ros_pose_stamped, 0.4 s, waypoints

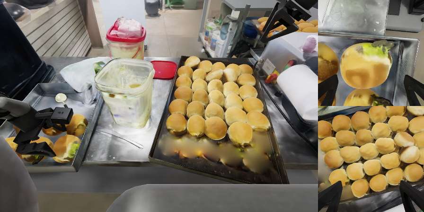R 542 -254 319, 21 38 -90, 88 -47 1, 77. L 324 374 83, 0 -26 -97, -100 -8 3, 87. Base. Camera 65 61 500, 70 0 -71, 0 -100 0
right_pose: {position: {x: 0.5423, y: -0.2541, z: 0.3187}, orientation: {x: -0.835, y: -0.504, z: -0.194, w: 0.109}}
right_gripper: {position: 0.0769}
left_pose: {position: {x: 0.3236, y: 0.3741, z: 0.0827}, orientation: {x: 0.731, y: -0.669, z: 0.087, w: 0.098}}
left_gripper: {position: 0.0874}
base: {forward: 0.0000, left: 0.0000, turn_left: 0.000}

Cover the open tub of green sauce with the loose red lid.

right_pose: {position: {x: 0.5628, y: -0.1962, z: 0.2752}, orientation: {x: -0.817, y: -0.529, z: -0.196, w: 0.121}}
right_gripper: {position: 0.0630}
left_pose: {position: {x: 0.3396, y: 0.4010, z: 0.1505}, orientation: {x: 0.718, y: -0.679, z: 0.105, w: 0.110}}
left_gripper: {position: 0.0881}
base: {forward: 0.0000, left: 0.0000, turn_left: 0.001}
